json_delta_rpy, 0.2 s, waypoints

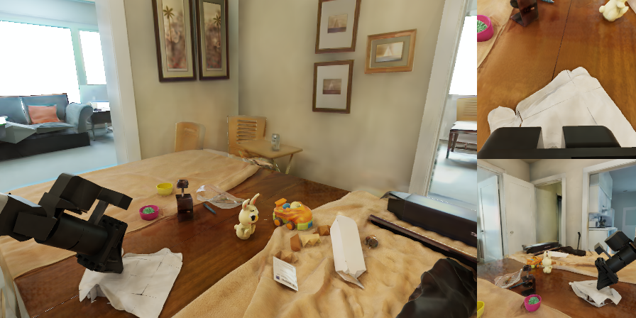R 258 86 35, 70 23 -68, 31 -95 0, 0. Camera 126 -466 437, 63 72 -29, 76 -65 0

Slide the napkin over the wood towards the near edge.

{"arm": {"position": {"x": -28.8, "y": -14.3, "z": -8.0}, "rotation": {"roll": -0.5, "pitch": 0.0, "yaw": -2.5}}}
